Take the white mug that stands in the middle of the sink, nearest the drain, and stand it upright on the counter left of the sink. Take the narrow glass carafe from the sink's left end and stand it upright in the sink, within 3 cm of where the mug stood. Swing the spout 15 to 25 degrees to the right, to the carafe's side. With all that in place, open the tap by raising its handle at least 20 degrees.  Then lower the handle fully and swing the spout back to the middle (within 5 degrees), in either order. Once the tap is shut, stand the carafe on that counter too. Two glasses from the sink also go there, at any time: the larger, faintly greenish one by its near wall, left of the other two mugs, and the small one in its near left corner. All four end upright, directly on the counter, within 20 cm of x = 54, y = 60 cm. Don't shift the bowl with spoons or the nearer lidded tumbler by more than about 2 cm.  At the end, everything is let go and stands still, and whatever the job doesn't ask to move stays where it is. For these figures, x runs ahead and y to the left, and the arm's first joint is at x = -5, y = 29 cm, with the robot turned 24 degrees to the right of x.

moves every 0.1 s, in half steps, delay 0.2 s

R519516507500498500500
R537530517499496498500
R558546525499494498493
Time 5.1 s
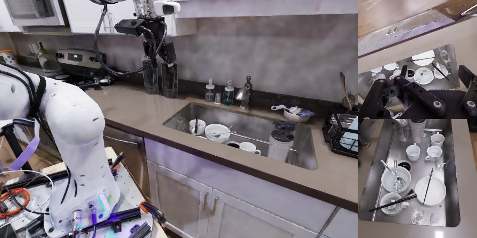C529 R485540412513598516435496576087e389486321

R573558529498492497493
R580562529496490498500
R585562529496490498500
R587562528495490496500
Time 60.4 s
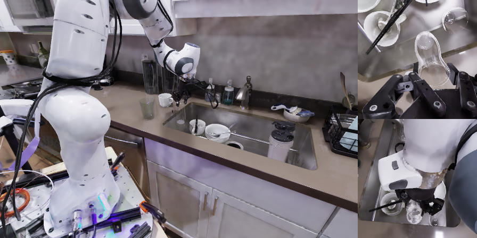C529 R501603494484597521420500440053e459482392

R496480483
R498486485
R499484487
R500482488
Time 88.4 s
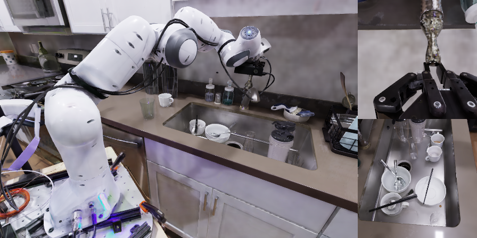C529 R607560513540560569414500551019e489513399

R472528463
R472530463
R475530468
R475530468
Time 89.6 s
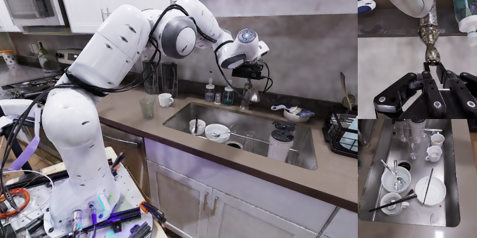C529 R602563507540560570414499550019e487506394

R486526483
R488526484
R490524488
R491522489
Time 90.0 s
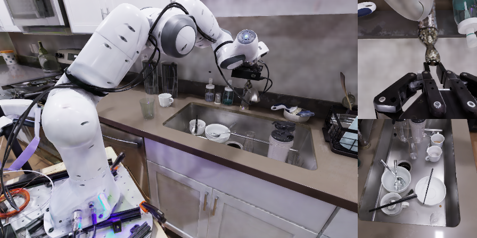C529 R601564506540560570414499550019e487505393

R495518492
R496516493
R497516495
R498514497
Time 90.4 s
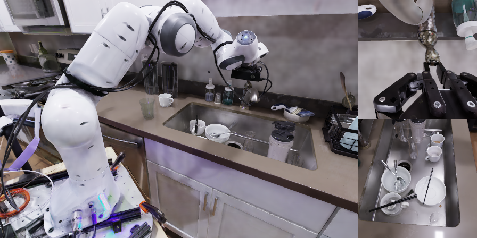C529 R600565505540560570413499550019e487504392

R498514497
R498512497
R499512498
R499512498
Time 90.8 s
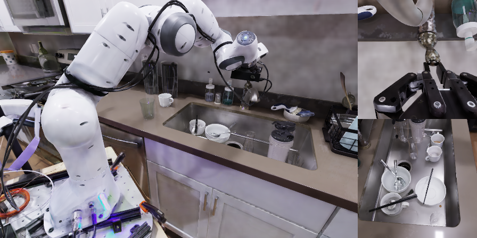C529 R600565505540560569413499550019e487504392

R499512498
R499512498
R499512498
R499512498
R499512498
R499512498
R499512498
R499490498
R500470500
R504448488497500499500
R508424479496500500500
R514426451492500503500
R516438428490500506500
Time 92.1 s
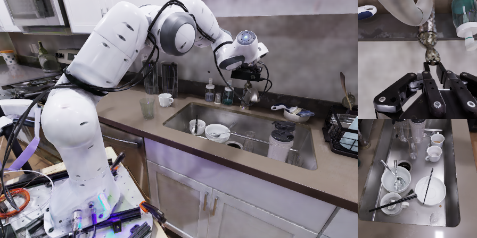C529 R601563504539560569413500549018e486502391

R515456419488500508500
R516478409487502509500
R515490408485502510500
R512496414485500510500
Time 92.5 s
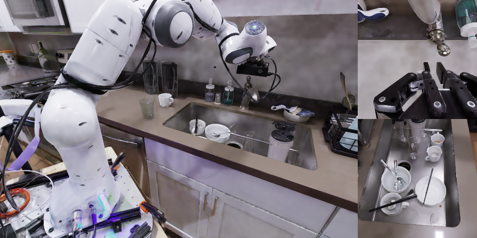C529 R604559493538565566413500549018e485498387

R512506419483500511500
R512512421482500509500
R513516428482500509500
R513522430482502509500
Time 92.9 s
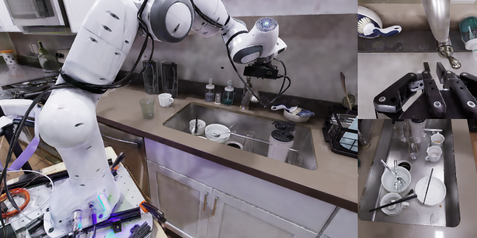C529 R607563479534572561413500549018e486496383

R514528432482502509500
R513528439482502509500
R512534459487502509500
R511534481492502505500
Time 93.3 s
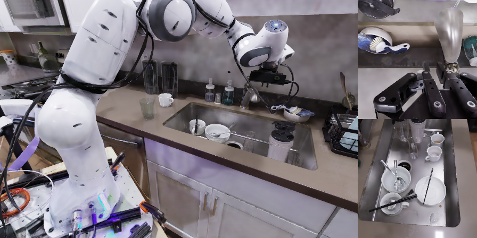C529 R609571468530578554413500549018e487496381

R511534498495502503500
R512530507
R514522508494502499500
R515506509
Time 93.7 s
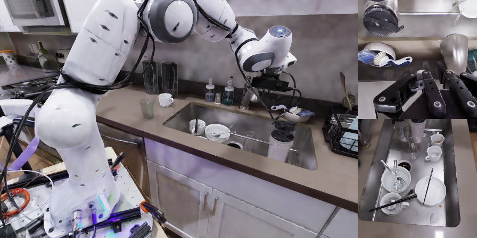C529 R608580464527582551413498549018e488497381

R517498513
R520494516500502496500
R519494519500504496500
R519496519500504493500
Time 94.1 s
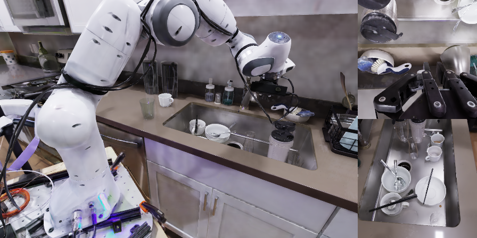C529 R608584463525583550413498548018e489499381

R520496520500504493500
R519496523500502493500
R517490523501502494500
R517486523501502494500
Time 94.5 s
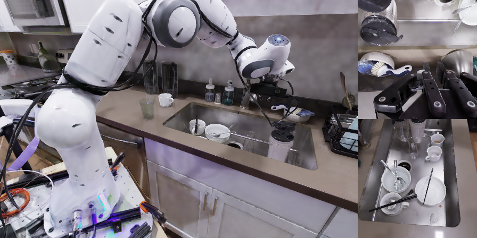C529 R608586463526583550413498549018e490499382

R517480523500502493500
R518478524500502493500
R518478524500502493500
R517480523501502494500
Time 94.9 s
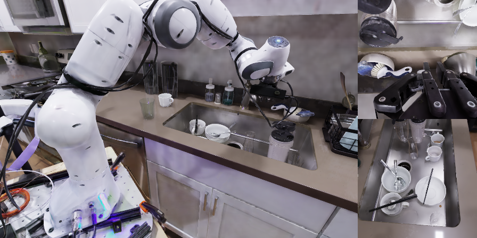C529 R608587463526583550413498549018e490500382

R517480520
R516486514
R513492506
R508500502
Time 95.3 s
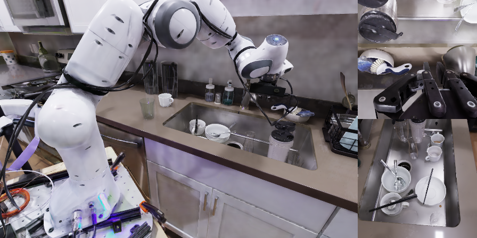C529 R609584466528582550413499549018e490500383

R504504500
R502504499
hold
hold
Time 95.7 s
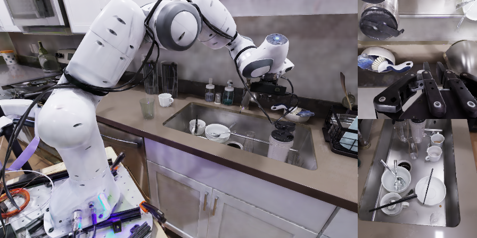C529 R610585466528582550413500550018e490501383

R498498497
R498498497
R498498497
R498498497
R498498497
R498498497
R482500502
R468500506
R453502511
R440502514
R434500516
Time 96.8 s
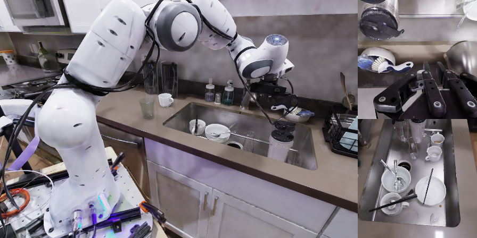C529 R610585467528582550413500550018e490501383

R430498514
R442498509
R444498505
R448498504
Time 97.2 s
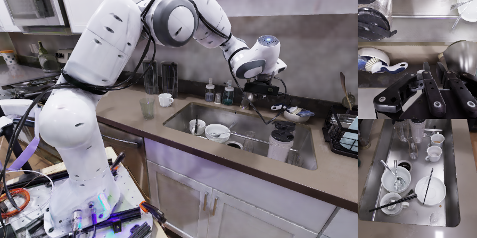C529 R604586470529582549413501549018e487498384

R451498505
R456498505
R457496504
R458496505
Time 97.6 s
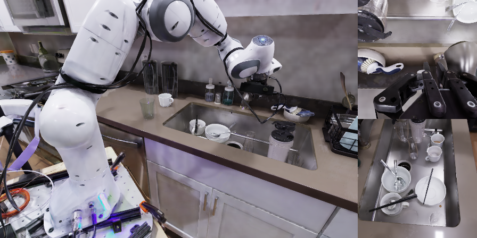C529 R600586470529582549413501549018e485496384

R458496505
R458498505
R464498504
R468498502
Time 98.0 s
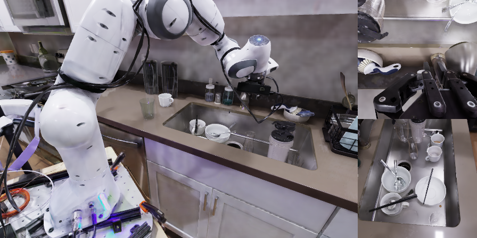C529 R597586471529582549413501549018e484495384

R474496500
R476498499
R477498498
R478498500
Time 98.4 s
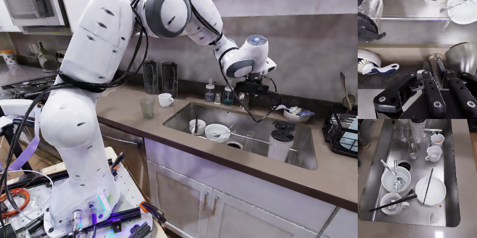C529 R596586472529582549413501549018e483494384

R480498498
R486498497
R493498497
hold
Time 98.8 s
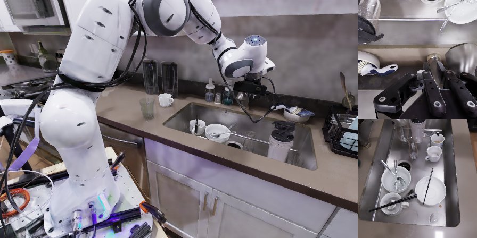C529 R593586471528582549414499550018e482493383

hold
R504500502
R504500502
R504500502
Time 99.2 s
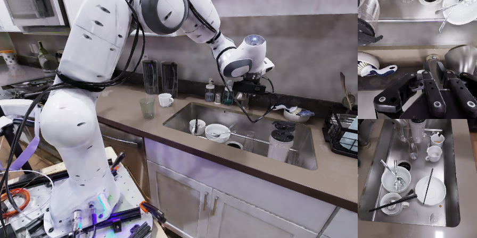C529 R593585471528582549414499550018e481492383

R504500502
R504500502
R504500502
R504500502
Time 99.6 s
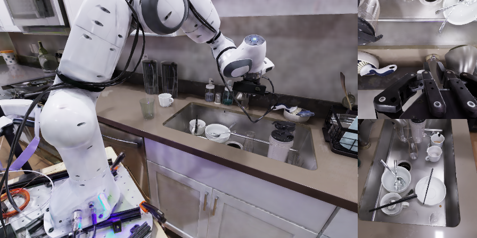C529 R593585471528582550413500550018e481492383

R504500502
R511502488
R519502474
R519514448489500505500
R515528427479500511500
R506546416469498518500
R501556412462500522500
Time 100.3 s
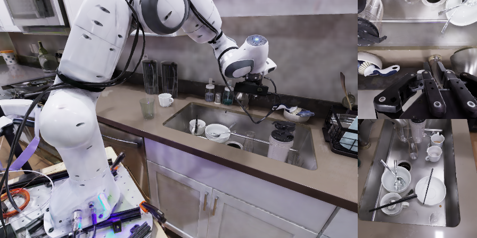C529 R595587466527584548413500550018e482492382

R499546432467502519500
R499562451467504516524
R501578464469504515524
R503584472471506514520
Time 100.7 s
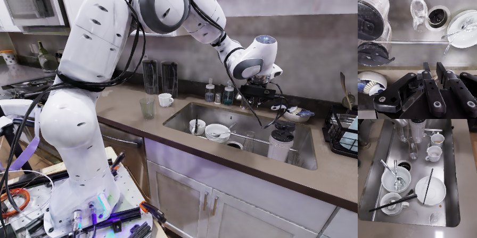C529 R594593455519592535412500548022e483493382

R508584479473506510536
R511576484477506508526
R510564486480506506524
R510552489482506505516
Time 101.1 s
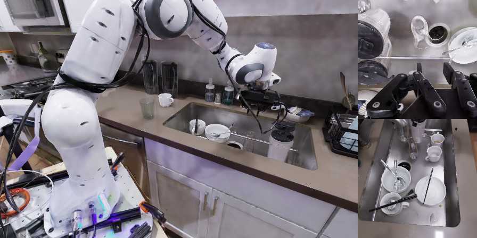C529 R592605452514596526412500548050e485497385

R511542488483506504507
R511530488486504504500
R510524489488504503511
R510522489488504503511
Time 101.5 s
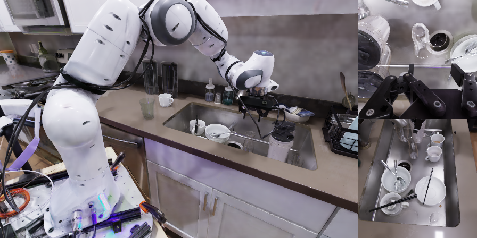C529 R592611452513597522412501548067e487500387

R510524489487506501508
R509526487485506502500
R509528487485506502500
R510522489488506503500
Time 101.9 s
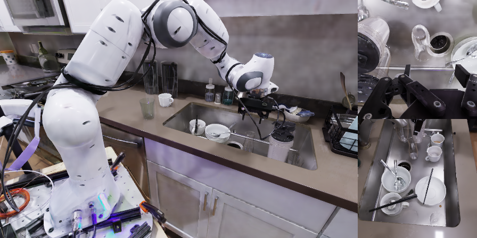C529 R592614451512597520412501548078e488502388

R510516489489506502500
R510510489489504502500
R510506489489504502500
R510506489491504501500
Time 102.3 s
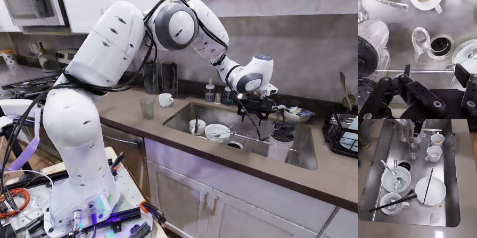C529 R592616451511597519412501548078e489503389

R510506489491506501500
R506506491491506501500
R504506495493504500500
hold
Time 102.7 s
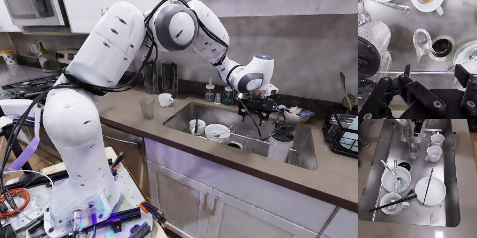C529 R593616450511598516413502549078e489504389

hold
hold
hold
hold
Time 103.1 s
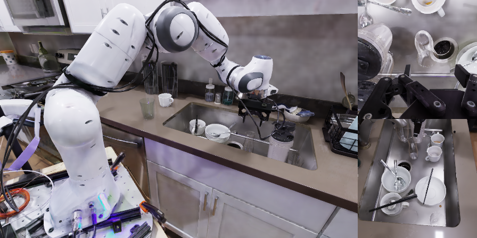C529 R594617450511598514413503550078e489505390

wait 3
R500520504
R504544510
R507568515
R511580521
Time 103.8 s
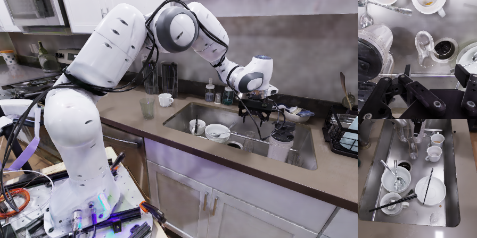C529 R593618450511598514413503550078e490506391

R516576525
R519566526505500497500
R519554523507500496500
R518542521507500496500
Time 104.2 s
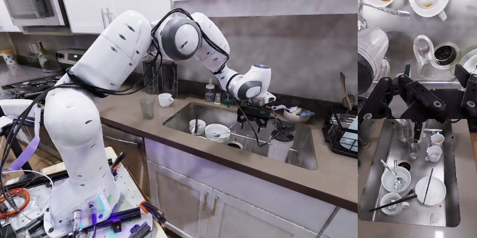C529 R593629451509599512413502549078e492512393

R517532520507500496500
R515526516505500497500
R515522516505502497500
R514522515505502497500
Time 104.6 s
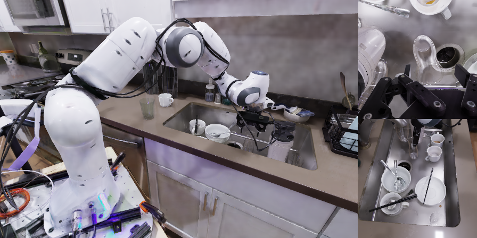C529 R594634452510599512413502549078e494516394

R514524515505502497500
R511524514505502497500
R511518514507502496500
R510512512507502496500
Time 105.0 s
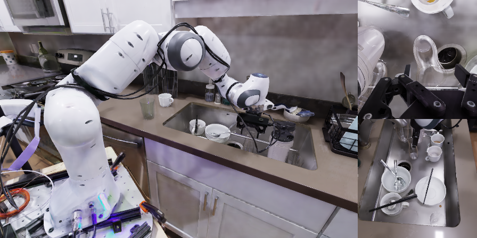C529 R595637452510599512413502549078e495519394

R510506512507500496500
R509502511505500497500
R509502511505500497500
R508502509
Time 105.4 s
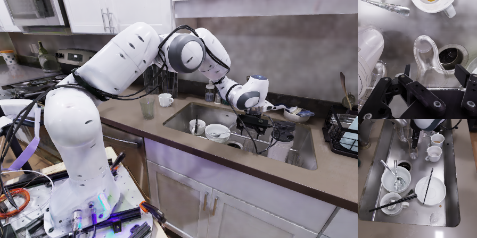C529 R595638453510599513413503549078e495520395

R505504504
R503504501
hold
hold
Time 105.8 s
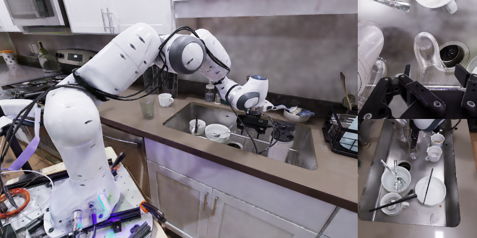C529 R596638454512598514413503549078e495520395

hold
hold
R498498501500500500460
R498498501500500500460
